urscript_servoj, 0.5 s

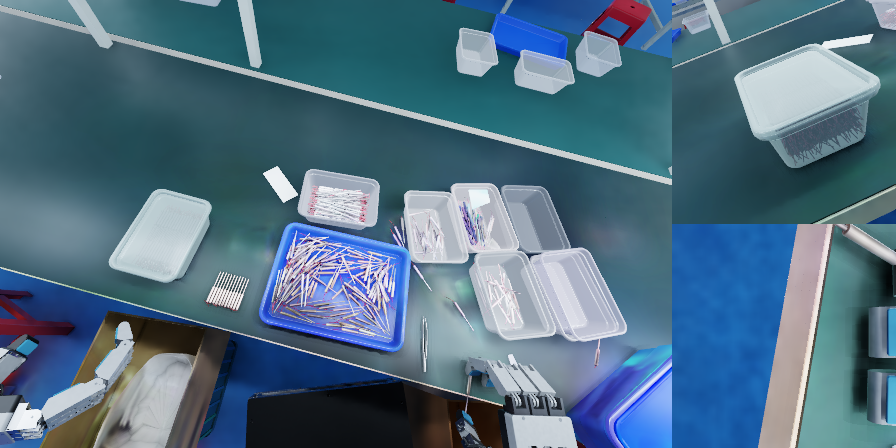R joints 75 -79 16 85 -107 -87 -72, 222 -271 10, 16 3 -99, -75 65 -10, 49, tips -99 -57 141, -115 -134 143, -77 -133 135, -50 -148 131. L joints -94 -52 -122 92 -102 -129 -27, 391 472 107, 94 -1 -35, -1 -100 1, 106, tips -104 46 145, -136 172 142, -106 187 141, -75 199 139. Camera 348 62 631, 41 -12 -90, -9 -99 10
servoj([1.3085, -1.3794, 0.2722, 1.4818, -1.8687, -1.5159, -1.2517]) # right
rq_move(167) # right
set_thumb([-0.099, -0.057, 0.141]) # right
set_index([-0.115, -0.134, 0.143]) # right
set_middle([-0.077, -0.133, 0.135]) # right
set_ring([-0.050, -0.148, 0.131]) # right
servoj([-1.6448, -0.9064, -2.1343, 1.6054, -1.7803, -2.2509, -0.4770]) # left
rq_move(68) # left
set_thumb([-0.104, 0.046, 0.145]) # left
set_index([-0.136, 0.172, 0.142]) # left
set_middle([-0.106, 0.187, 0.141]) # left
set_ring([-0.075, 0.199, 0.139]) # left

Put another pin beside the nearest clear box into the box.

servoj([1.2948, -1.3776, 0.2715, 1.5475, -1.8770, -1.5002, -1.3135]) # right
rq_move(172) # right
set_thumb([-0.098, -0.057, 0.141]) # right
set_index([-0.114, -0.133, 0.143]) # right
set_middle([-0.076, -0.131, 0.134]) # right
set_ring([-0.049, -0.147, 0.130]) # right
rq_move(64) # left
set_thumb([-0.103, 0.046, 0.145]) # left
set_index([-0.135, 0.172, 0.142]) # left
set_middle([-0.105, 0.186, 0.141]) # left
